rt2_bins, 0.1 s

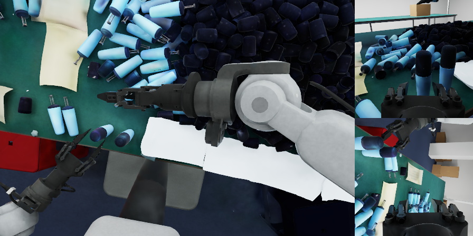R 338 107 257, -16 90 -41, -16 38 91, 53. L 193 184 73, 82 -46 -34, -49 -87 -1, 53. Camera 370 -25 721, -11 -3 -99, 20 -98 1

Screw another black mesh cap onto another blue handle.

0 128 128 128 128 128 128 103 131 138 131 134 149 124 101
